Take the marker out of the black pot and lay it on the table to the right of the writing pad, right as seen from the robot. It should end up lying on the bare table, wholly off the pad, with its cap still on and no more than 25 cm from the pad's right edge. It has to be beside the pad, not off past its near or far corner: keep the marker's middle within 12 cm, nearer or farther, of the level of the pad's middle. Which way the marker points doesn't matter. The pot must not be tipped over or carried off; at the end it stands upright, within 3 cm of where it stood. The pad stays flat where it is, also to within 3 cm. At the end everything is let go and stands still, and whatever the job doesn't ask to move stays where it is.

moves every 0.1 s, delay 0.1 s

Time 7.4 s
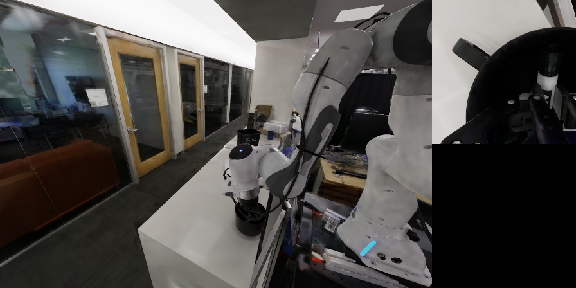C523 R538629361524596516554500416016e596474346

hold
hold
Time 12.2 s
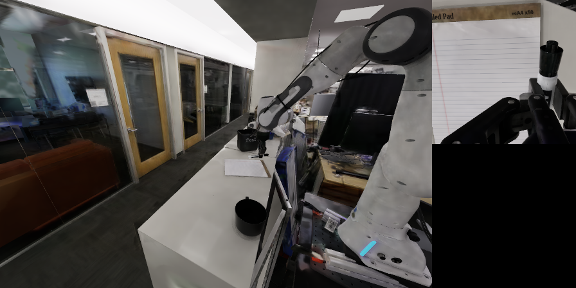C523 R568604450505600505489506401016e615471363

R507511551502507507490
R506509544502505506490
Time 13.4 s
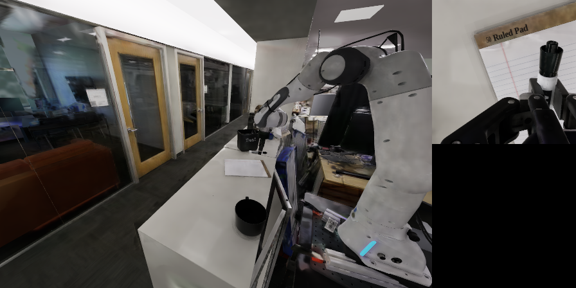C523 R578614482495600505464503407016e608484384

R507510552502507506490
R506507544502505505490
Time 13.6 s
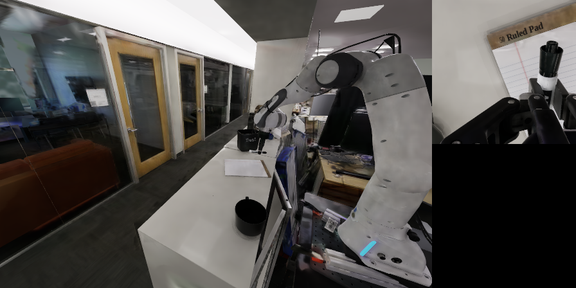C523 R579616488494600506460503408016e608487387

R507509545502506505490
R506509546501506506490
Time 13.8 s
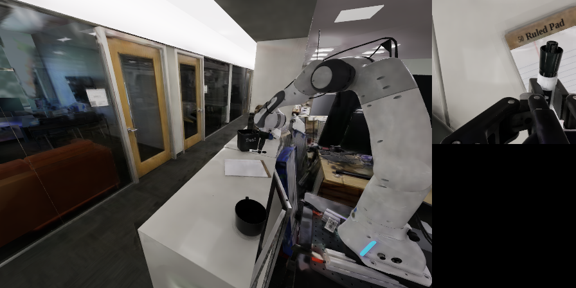C523 R581618494492599507457503410016e608491391

R507510550501507506490
R506507541501505505490
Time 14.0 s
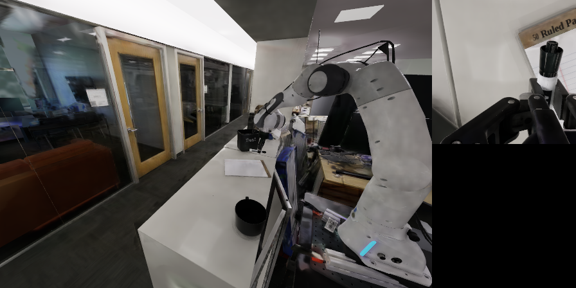C523 R582620499491599507453502412016e608494395

R506512541502505505490
R504516539502505505490
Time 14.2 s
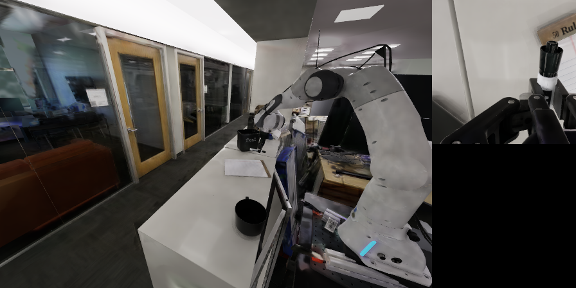C523 R584622504490599507450501413016e609498398

R502515535502504505490
R502518530501503504490
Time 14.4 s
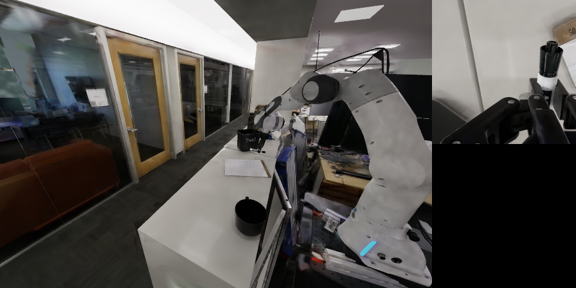C523 R585625508488599508448501415016e609502401

R501518525501502503490
R499515520501501503490
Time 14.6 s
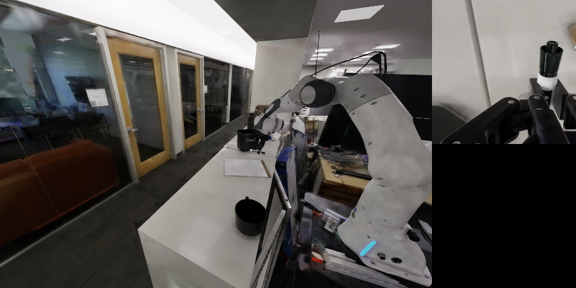C523 R586628511488599508447500416016e609505404

R498513516502501503490
R498510514502500502490
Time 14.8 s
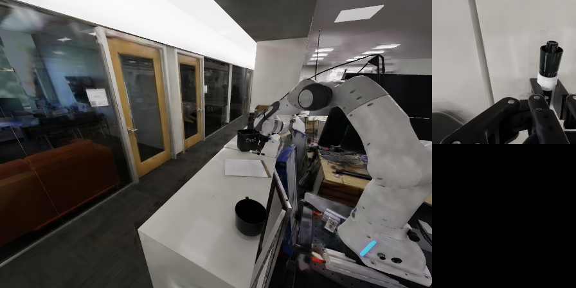C523 R586632513487599507446499416016e609509406

R498506512502500502490
R498504512503500502490
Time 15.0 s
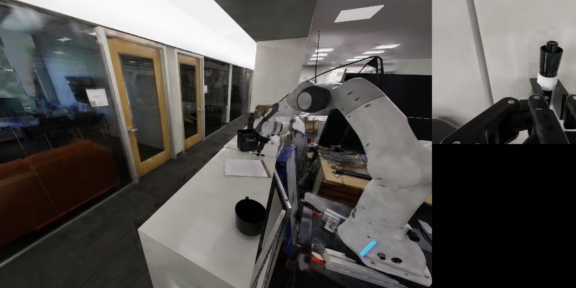C523 R586634513487599507446499416016e609511407

R498503511503500502490
R499501511503500502490
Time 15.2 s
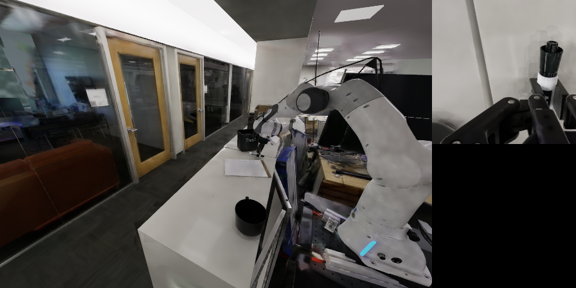C523 R586636513487599506446499416016e609512407

R499500511503500502490
R500500511503500502490
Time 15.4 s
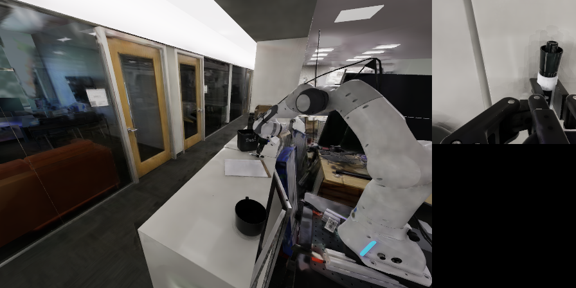C523 R586637513487599506446498416016e609513408

R499500511504500502490
R499499511504500502490
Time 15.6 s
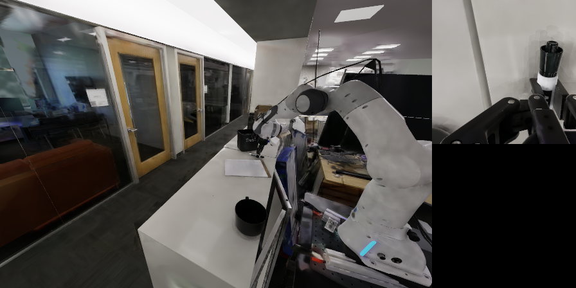C523 R586638513487599506446498416016e609513408

R499498510504500502490
R499498510504500502490
R500498510504500502490
R500498510504500502490
R500498510504500502490
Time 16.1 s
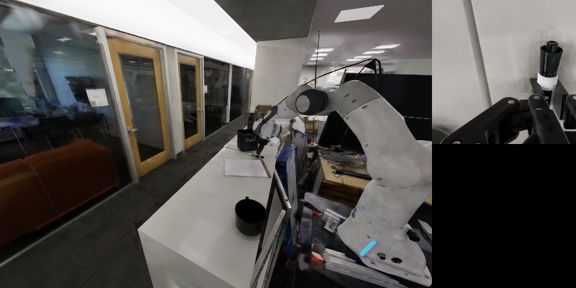C523 R586638514487599506446498416016e609513408

R500498508503499501490
R500498506
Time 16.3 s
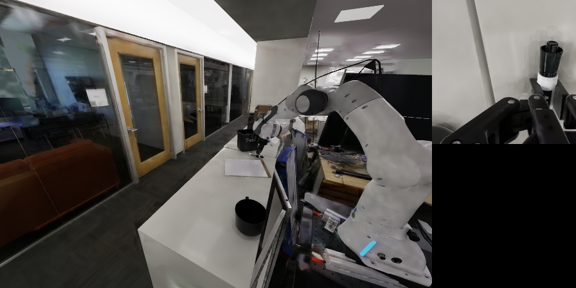C523 R585638515486599508445499417016e609514408

R500498505
R500498504
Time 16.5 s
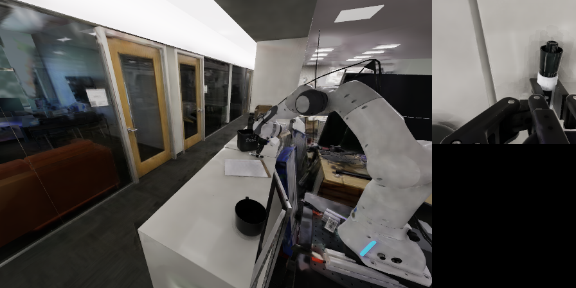C523 R585638515486599508445499416016e609514408

R501498502
R501498501
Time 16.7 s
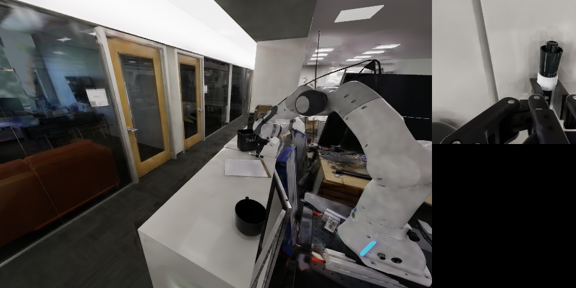C523 R585638516486599509446500416016e609514408

hold
hold
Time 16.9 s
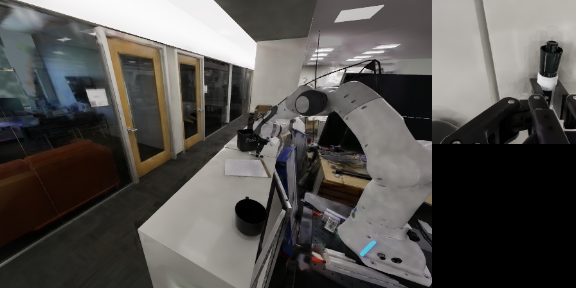C523 R585638516485599509446500416016e609514408

hold
hold
R501499499500500500526
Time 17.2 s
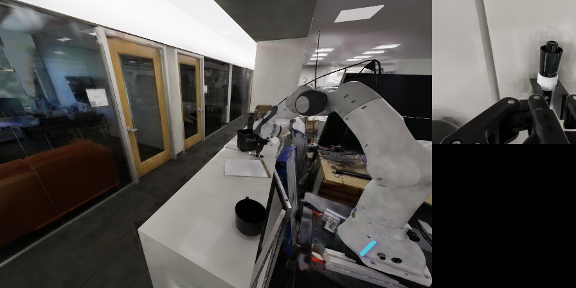C523 R585637516485598509446500416016e609514408

R501499499500500500526
R501499499500500500525
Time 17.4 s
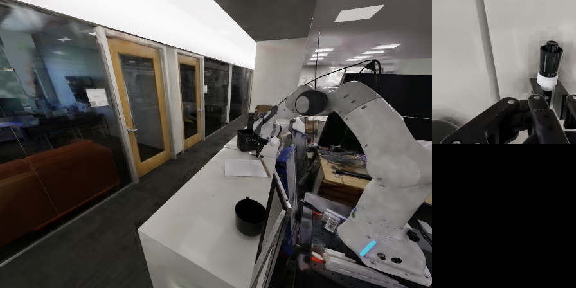C523 R585637516485598509446500416020e609514408

R500500499500500500516
R500500499500500500507
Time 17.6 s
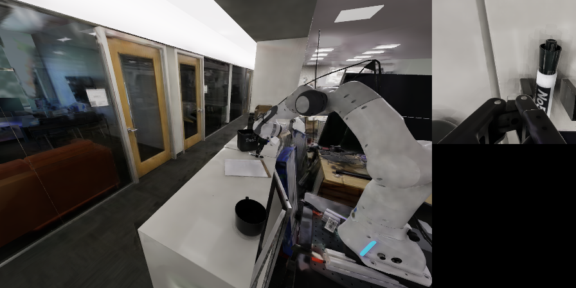C523 R585637516485598509446500416038e609514408

hold
hold
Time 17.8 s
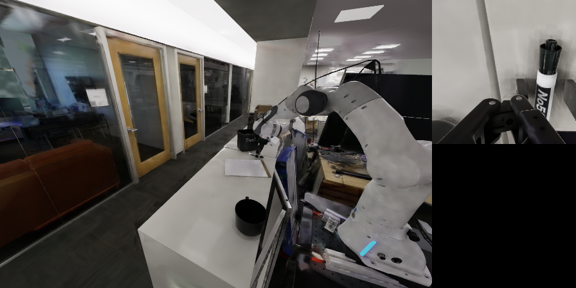C523 R585637516485598509446500416041e609514408

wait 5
R500497499500500500540
R501494498500500500540
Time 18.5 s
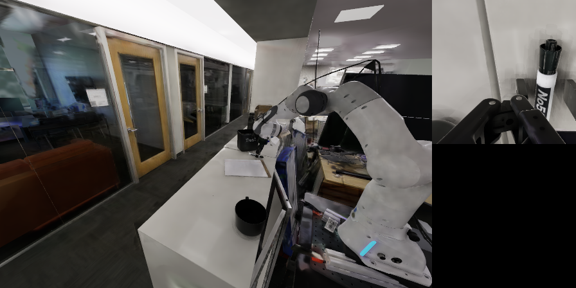C523 R585637516485598509446500416043e609514408

R502482498500500500540
R503470497500500500534
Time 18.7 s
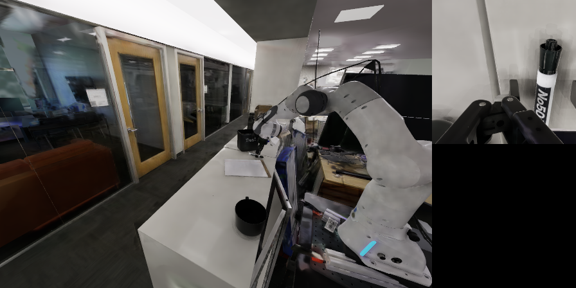C523 R585637516485598510446500416058e609514408

R503452495499500500525
R504438492498500500515
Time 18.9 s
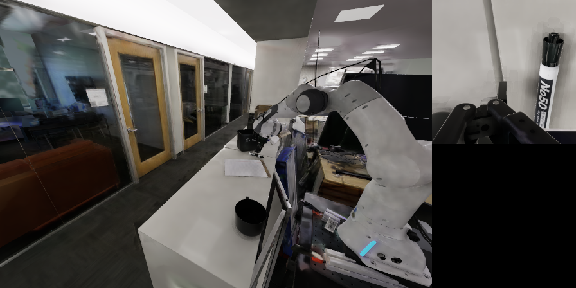C523 R585634518485598511446501416077e610512408

R504432488497500499506
R505431486497500498500
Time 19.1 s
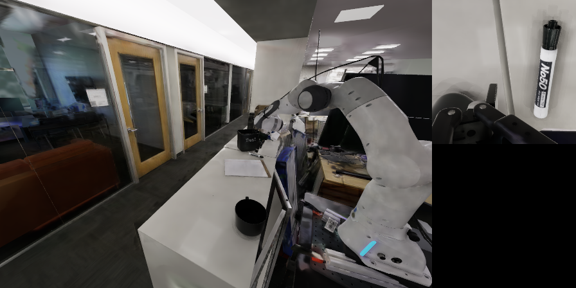C523 R585625519484598512446501416088e611508406

R506447485497500497500
R506462485497501497500
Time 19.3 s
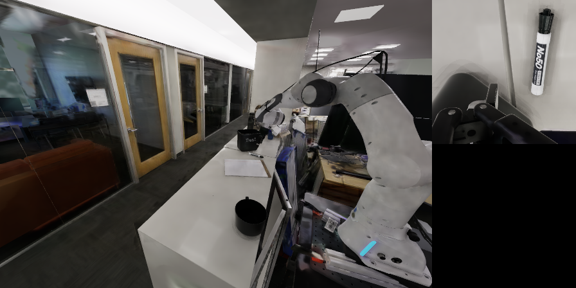C523 R585615519483598512447501415088e612503403

R506481485497502497500
R506494487496502497500
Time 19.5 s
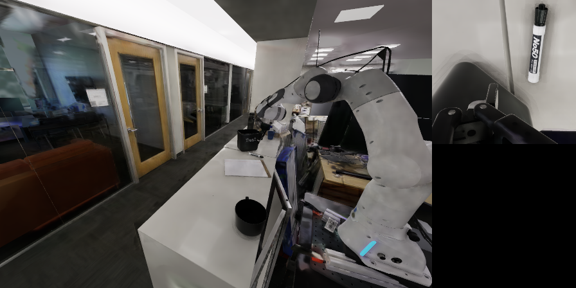C523 R585608519482598512447501415088e612500401

R506500488496502496500
R506501489497502496500
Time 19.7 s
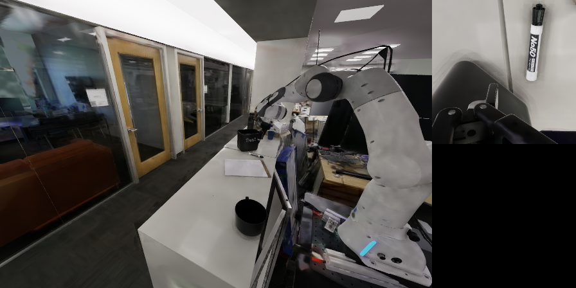C523 R585607518482598512447500415088e612499400

R505500491497502496500
R505499492497502496500
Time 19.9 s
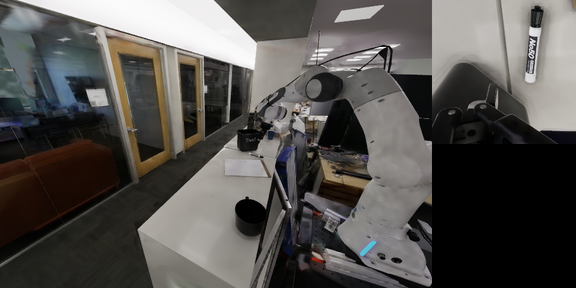C523 R585608517483598511447500415088e612499400

R504498493498501497500
R503497495
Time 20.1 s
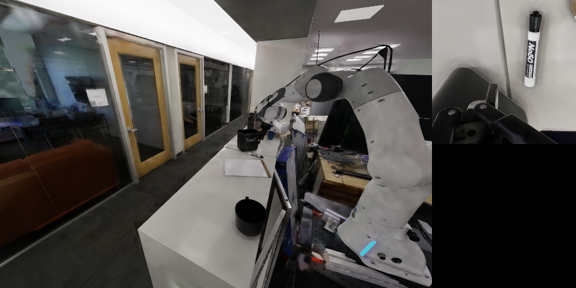C523 R586608516485598510446500416088e612499400

R502498497
R501499498
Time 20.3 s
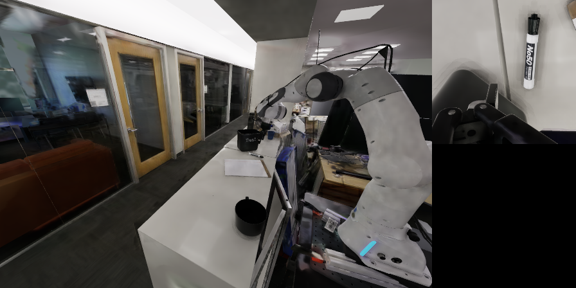C523 R586608516486598510446500416088e612498400

hold
hold
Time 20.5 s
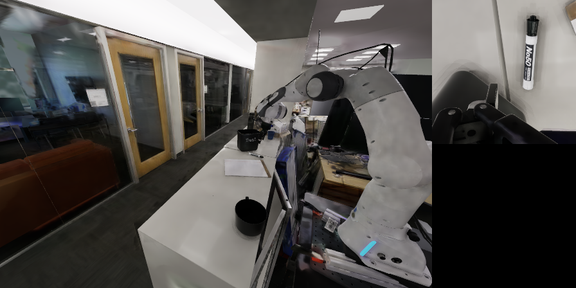C523 R587607515486599509446500416088e612498399

hold
hold
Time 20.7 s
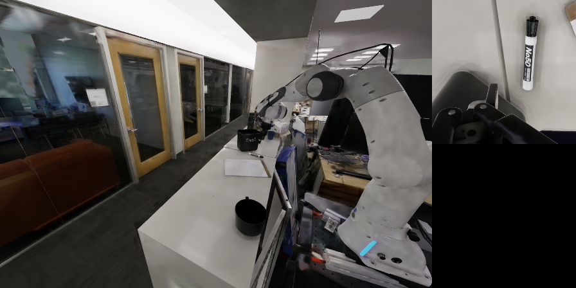C523 R587607515486599509446500416088e612498399

hold
hold
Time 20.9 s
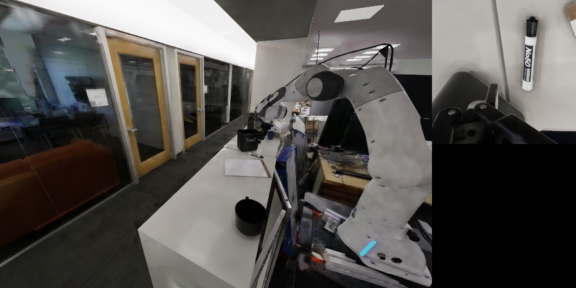C523 R587607515486599509446500416088e612498399

hold
hold
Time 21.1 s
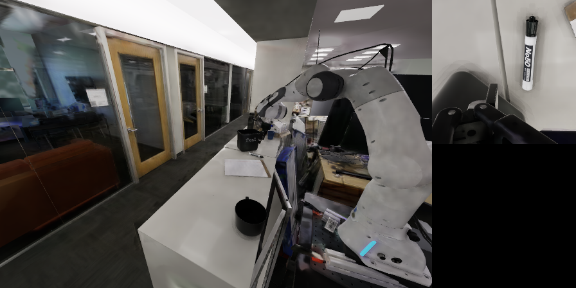C523 R587607515486599509446500416088e612498399

hold
hold
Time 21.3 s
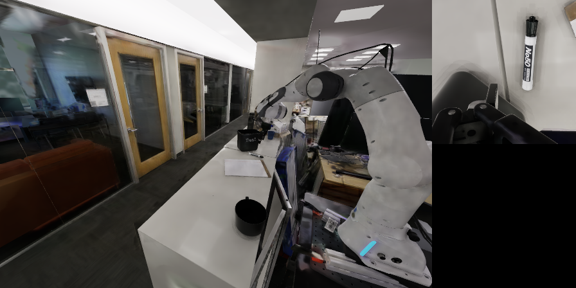C523 R587607515486599509446500416088e612498399

hold
hold
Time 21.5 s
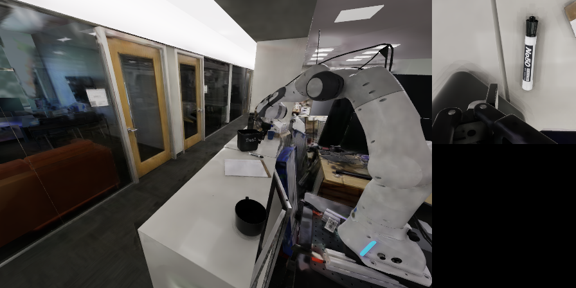C523 R587607515486599509446500416088e612498399

hold
hold
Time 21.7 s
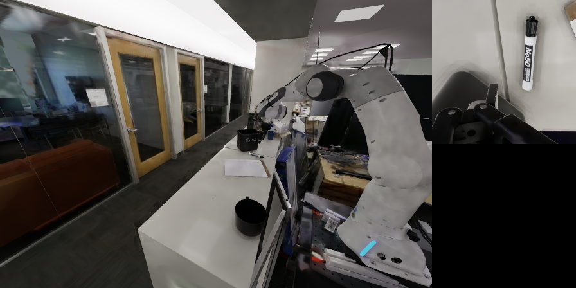C523 R587607515486599509446500416088e612498399

done
